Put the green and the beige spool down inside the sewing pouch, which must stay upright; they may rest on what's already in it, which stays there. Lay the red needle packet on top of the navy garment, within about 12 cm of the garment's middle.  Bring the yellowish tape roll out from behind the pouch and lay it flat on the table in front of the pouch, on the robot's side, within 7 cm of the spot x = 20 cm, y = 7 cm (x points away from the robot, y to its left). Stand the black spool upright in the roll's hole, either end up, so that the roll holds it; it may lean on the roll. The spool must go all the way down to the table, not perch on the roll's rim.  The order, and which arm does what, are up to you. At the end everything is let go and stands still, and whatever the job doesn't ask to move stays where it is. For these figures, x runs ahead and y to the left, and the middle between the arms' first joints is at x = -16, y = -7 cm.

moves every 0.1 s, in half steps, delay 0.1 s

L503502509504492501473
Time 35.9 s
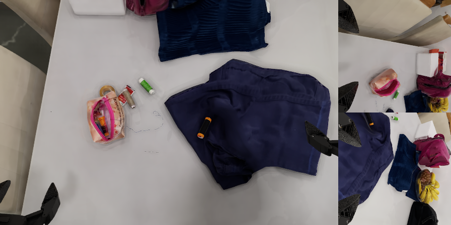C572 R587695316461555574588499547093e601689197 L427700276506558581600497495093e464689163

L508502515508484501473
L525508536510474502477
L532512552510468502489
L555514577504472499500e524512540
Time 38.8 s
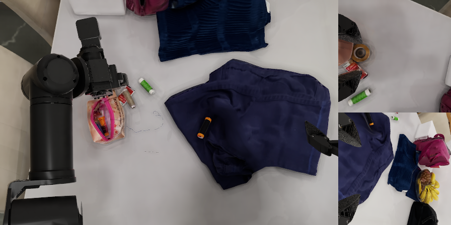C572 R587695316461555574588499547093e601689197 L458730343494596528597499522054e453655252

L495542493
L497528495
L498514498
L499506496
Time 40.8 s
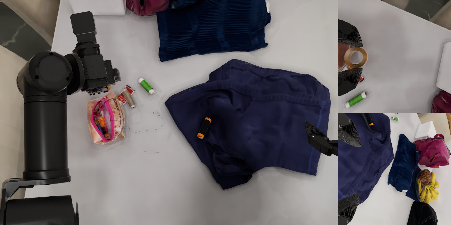C572 R587695316461555574588499547093e601689197 L458716344493593535598499522042e451656250

L492450499508500503490
L499480496
L504492501
hold
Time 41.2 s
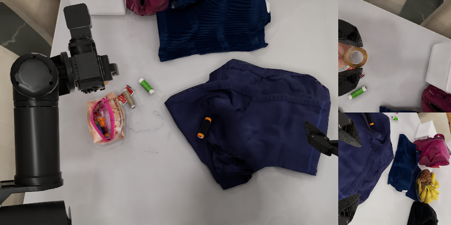C572 R587695316461555574588499547093e601689197 L457710343491592538598500522043e448658248

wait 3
L507494481504504501490
L512490461506506501490
L522492426510512502490
L528488399512516502490e408552401
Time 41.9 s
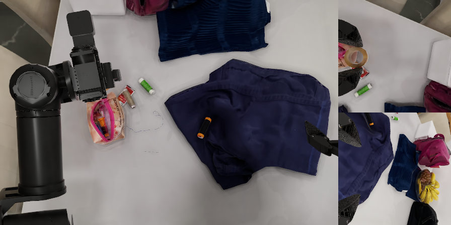C572 R587695316461555574588499547093e601689197 L460707336494590543598499517043e444664241

L531500377508520503490e379526390
L527512365503526509490
L535534364493526505490
L536546370487522504490e440494430
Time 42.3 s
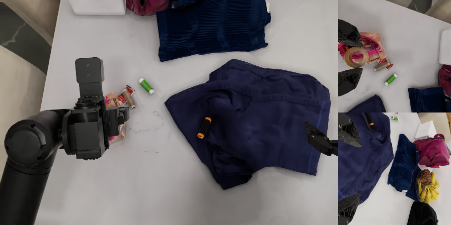C572 R587695316461555574588499547093e601689197 L468708311500589545600499502043e428669223

L531562379479520505490e453488450
L530572383473520504490
L522578412477514503490
L518578438484510501490e487496482
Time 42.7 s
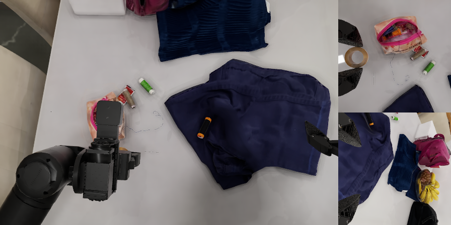C572 R587695316461555574588499547093e601689197 L474722289503595531599500490043e422668214

L507572467492504501490e485490490
L496566489
L496546497
L501534492
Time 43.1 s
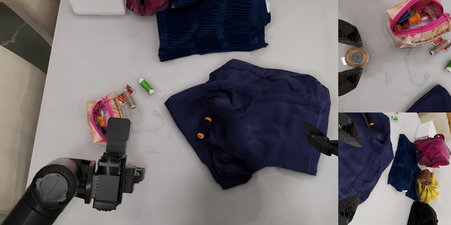C572 R587695316461555574588499547093e601689197 L475734286503596528599500488043e421669212

L501516496e493492503
L501506496e491490505
L496500499
hold
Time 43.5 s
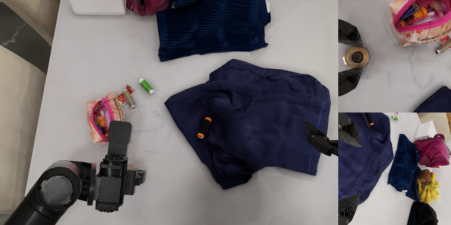C572 R587695316461555574588499547093e601689197 L475736285503596528599500488043e420668212

hold
R488504500501490494460 L498500500500502500514
R474508498500482488460 L498500500500502500514
R452520495499466480460 L498500502500500500512
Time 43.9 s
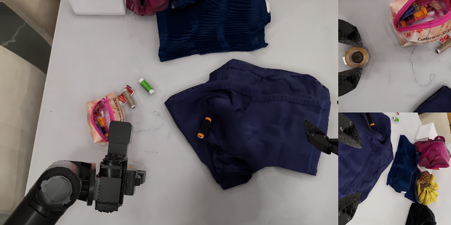C572 R585695316459557572585495552070e606688198 L475736285504596528599500487050e420668212

R436526494498454471465 L500500502500500500506
R432532493497446465480e606460545 L500482502e486480510
R428528493500442464489e606452563 L500464500e480472513
R434528494500442464500 L480450497504506501500
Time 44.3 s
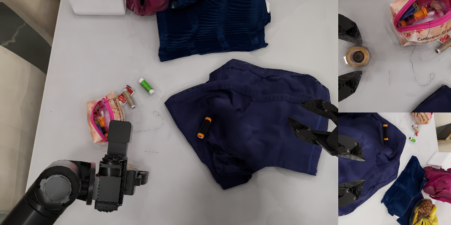C572 R572700315450567555558478579037e622681207 L475733285504596527599500488055e417665212

R434526494500442464500 L467446491504512499500
R439524499500444464500 L436438482509522497500
R439522499500442464500 L415434477513532496500
R443522499502442464500 L395432470514534498500
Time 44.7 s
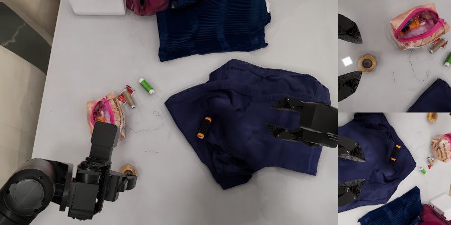C572 R558705313451580533514469594037e635671226 L465722281512594531596497471055e408654205

R443520499502442464500 L394430465514534498500
R443520499502444464500 L402434467514530500500e447372401
R443518503502444464500 L408438465512530500500e459338398
R441520503502444464500 L428454469508526501500e478352420
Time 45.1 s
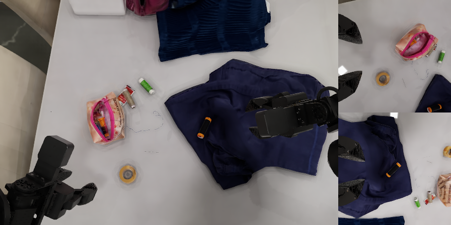C572 R547709312463592515466472590037e632663248 L447709276522590537587499451055e399634190

R437518504502444464500 L446470471504520503500e494378444
R435520502502444464500 L473490480500508502500
R433520504502444464500 L492500489
R433520504501446466500e412468581 L503502494
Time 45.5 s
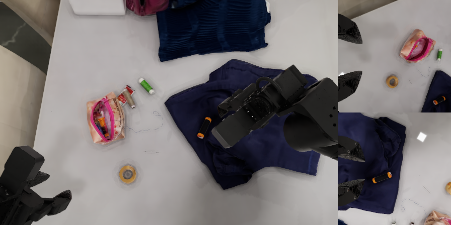C572 R534714312485599505427486567037e617660265 L440705272524590537583501444055e397617181

R435518504503450470500e413458576
R455512505502464476500
R469510503500476484500
R485506504501490492500
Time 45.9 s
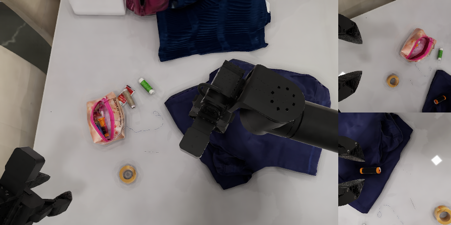C572 R524717312500600503410499544037e604656276 L440705272524590537583500444055e397616181

R496502501e494484511
Re503484509
R504498503
hold
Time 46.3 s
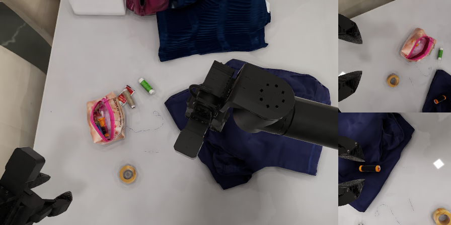C572 R523717312502600504410500543037e601654278 L441705272524590536583500444055e397616181

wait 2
R502520500501500492491
R504540501500500484491
R507558497499498478493
R508562501502500476500e455488517
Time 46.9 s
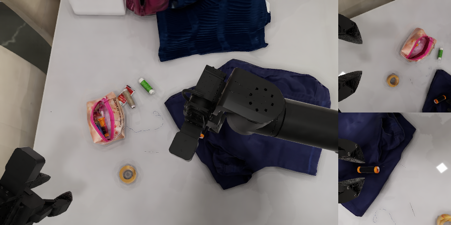C572 R524724312511599504410508543029e597654278 L441705272524590536583500444055e397616181

R506550499500500484500e469480515
R505530505501498492500
R503524505
R500524500
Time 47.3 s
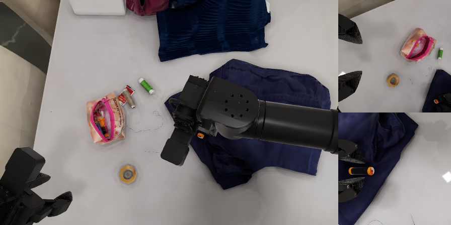C572 R525732313518598505411514543028e593653280 L441705272524590536583500444055e397616181

R500516498e497490506
R502508498e499488506
R501500504
hold
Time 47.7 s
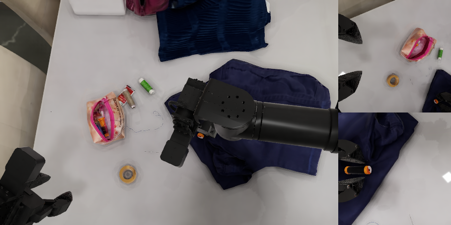C572 R525734312518598505411514543028e592652280 L441705272524590536583500444055e397616181

hold
R500500500502500500472
R500500500500500500472
R500500500500500500481
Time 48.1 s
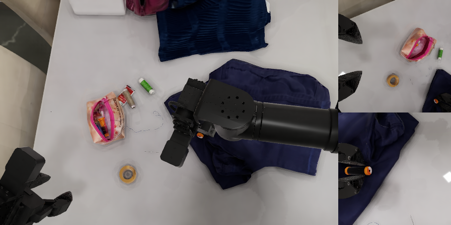C572 R525734312518598505411514542017e592652280 L441705272524590536583500444055e397616181

R502500502500500500484
R500500500500500500484
R500500500500500500484
R500480500
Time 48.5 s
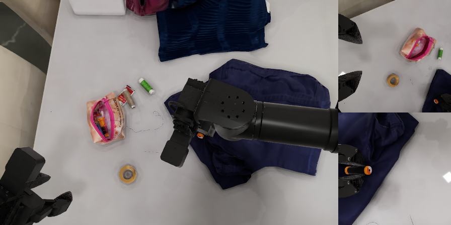C572 R525734312518598505411514543017e592652281 L441705272524590536583500444055e397616181

R500458500
R490452496497508508490
R483458493492516515490e513472510
R472472485482530524490e515482506
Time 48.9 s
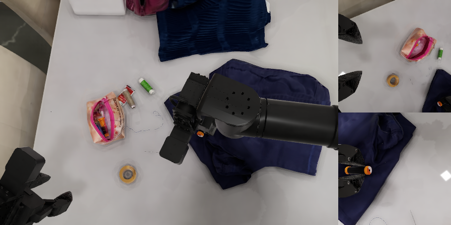C572 R523727310513599500413512548017e594650281 L441705272524590536583500444055e397616181

R466478485480538527490
R461482478475544532490
R456484471472546538490
R456486473473546540490
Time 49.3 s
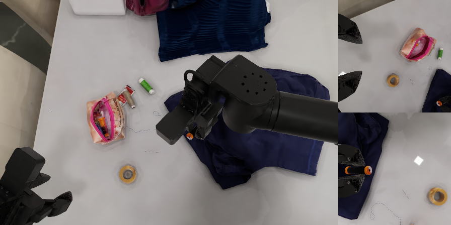C572 R515723307488598483430504571017e599652279 L441705272524590536583500444055e397616181

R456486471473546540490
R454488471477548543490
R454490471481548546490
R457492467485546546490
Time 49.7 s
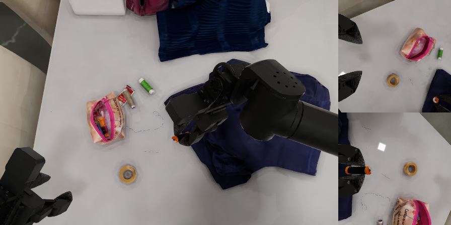C572 R505720302451585479458499591017e607663269 L441705272524590536583500444055e397616181

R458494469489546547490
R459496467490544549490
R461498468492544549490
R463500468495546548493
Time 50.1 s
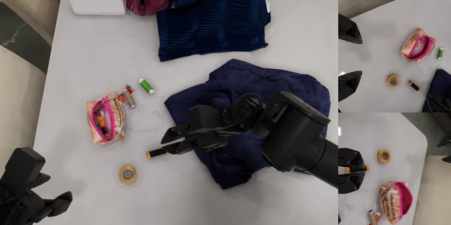C572 R496718298421561497491494599000e613676249 L441705272524590536583500444055e397616181

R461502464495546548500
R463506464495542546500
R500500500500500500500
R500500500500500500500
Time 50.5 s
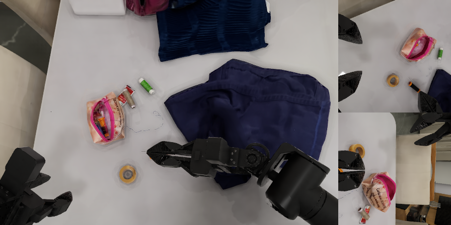C572 R490721290411544511511499599000e614685228 L441705272524590536583500444055e397616181

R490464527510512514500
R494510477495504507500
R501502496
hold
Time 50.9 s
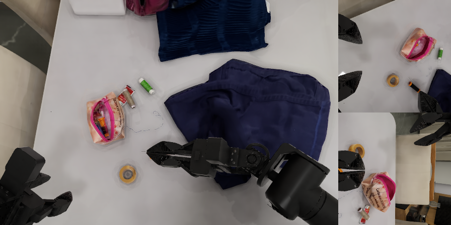C572 R488716294409537518517494598000e614685228 L441705272524590536583500444055e397616181

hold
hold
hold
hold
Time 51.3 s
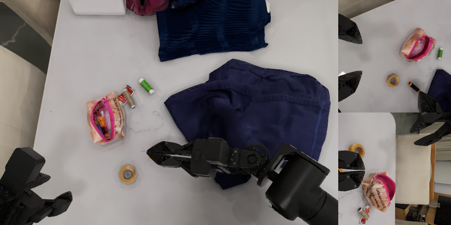C572 R489716294409537518517495598000e614685228 L441705272524590536583500444055e397616181

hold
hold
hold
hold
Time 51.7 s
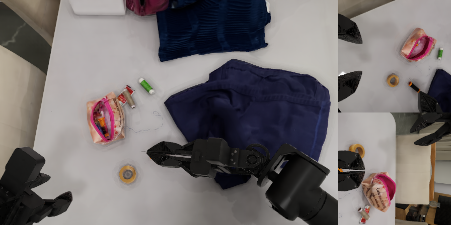C572 R489716294409537518517495598000e614685228 L441705272524590536583500444055e397616181

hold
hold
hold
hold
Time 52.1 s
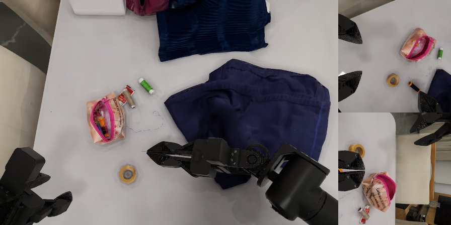C572 R489716294409537518517495598000e614685228 L441705272524590536583500444055e397616181

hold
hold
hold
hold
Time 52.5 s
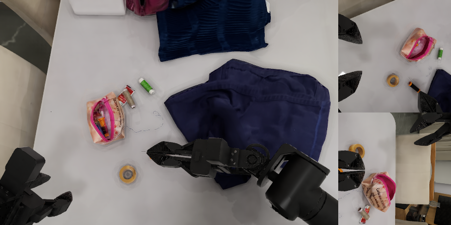C572 R489716294409537518517495598000e614685228 L441705272524590536583500444055e397616181

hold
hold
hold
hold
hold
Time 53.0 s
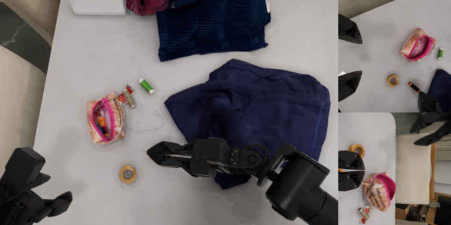C572 R489716294409537518517495598000e614685228 L441705272524590536583500444055e397616181

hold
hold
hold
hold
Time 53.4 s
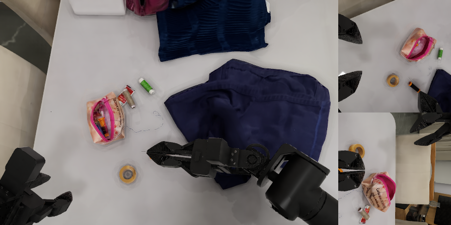C572 R489716294409537518517495598000e614685228 L441705272524590536583500444055e397616181

hold
hold
hold
hold
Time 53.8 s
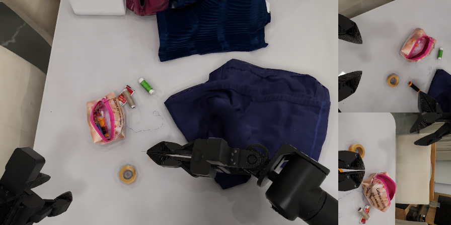C572 R489716294409537518517495598000e614685228 L441705272524590536583500444055e397616181

hold
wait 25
R502504502500496488538
R502506502499492478538
R499498506504484464532
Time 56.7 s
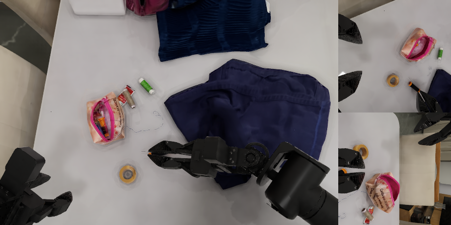C572 R489718294412545515514495599025e612684234 L441705272524590536583500444055e397616181

R501502504504478450513
R500494510505474442500
R496492512505472440500
R496496512506472438500
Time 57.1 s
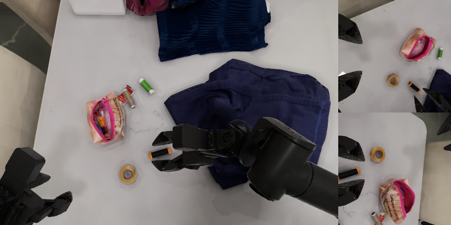C572 R491721294437577502495493600037e602675256 L441705272524590536583500444055e397616181

R500502514506472436500
R501502516508474438500
R507504521507476440500
R509504520505484456500
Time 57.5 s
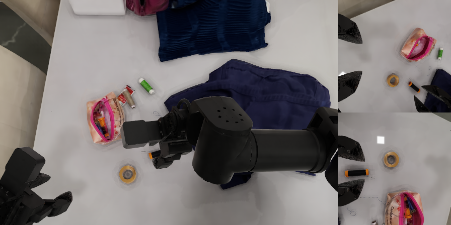C572 R492723294475597494474499597037e582658277 L441705272525590536583500444055e397616181

R509502522507490471500
R508502511502496484500
R503500507501498494500
R503500505
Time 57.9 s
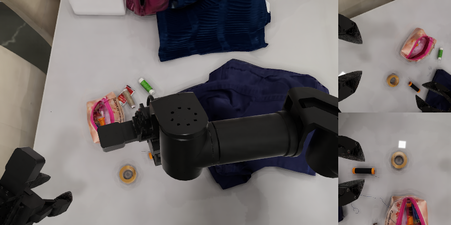C572 R492723296488599496470501595037e572648282 L441705272525590536583500444055e397616181

R504500503
R504498503
R504498503
hold
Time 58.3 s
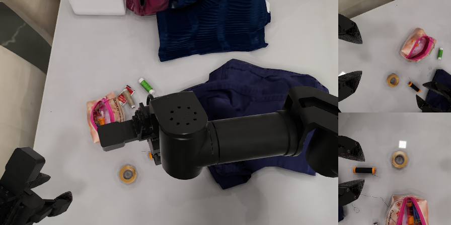C572 R492723297488599496470501595037e572648282 L441705272525590536583500444055e397616181

hold
hold
hold
hold
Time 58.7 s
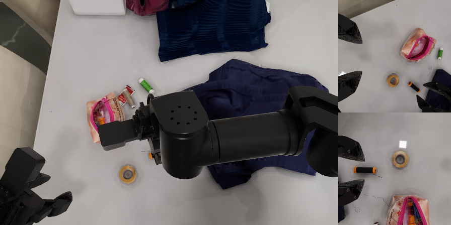C572 R493723297489599496470501595037e572648282 L441705272525590536583500444055e397616181

hold
hold
hold
hold
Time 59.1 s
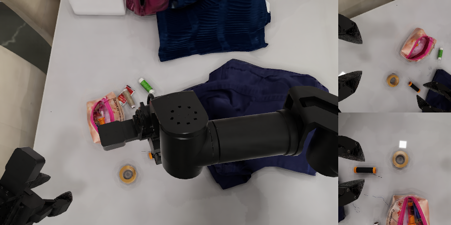C572 R493723297489599496470501595037e572648282 L441705272525590536583500444055e397616181

hold
hold
hold
hold
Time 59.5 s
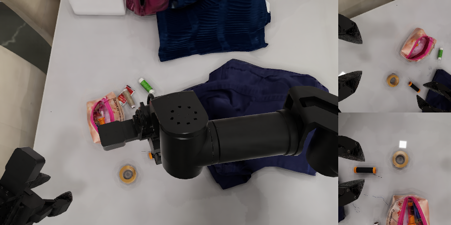C572 R493723297489599496470501595037e572648282 L441705272525590536583500444055e397616181

hold
hold
hold
hold
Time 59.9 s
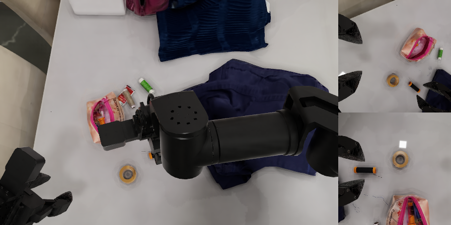C572 R493723297489599496470501595037e572648282 L441705272525590536583500444055e397616181

hold
hold
hold
hold
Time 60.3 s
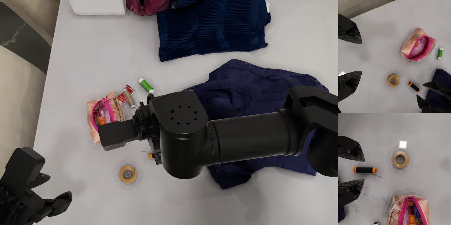C572 R493723297489599496470501595037e572648282 L441705272525590536583500444055e397616181

hold
hold
hold
hold
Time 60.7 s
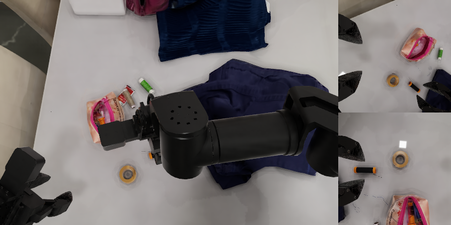C572 R493723297489599496470501595037e572648282 L441705272525590536583500444055e397616181

hold
hold
hold
hold
